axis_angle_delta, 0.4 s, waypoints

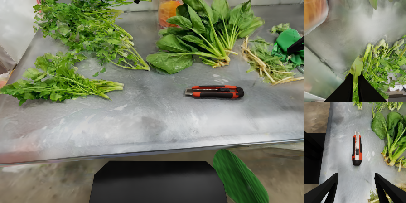R 426 -270 131, 0 75 -67, 100 0 0, 62. L 703 74 119, 10 25 -96, -96 27 -3, 7. Base. Camera 220 24 318, 50 1 -86, 1 -100 0

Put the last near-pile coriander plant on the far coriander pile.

right position: 0.0 0.0 0.0; rotation: -0.42 -0.18 0.89 0.1; gripper: 6.2
left position: -0.4 0.2 -0.8; rotation: -0.52 0.85 -0.09 1.7; gripper: 0.5
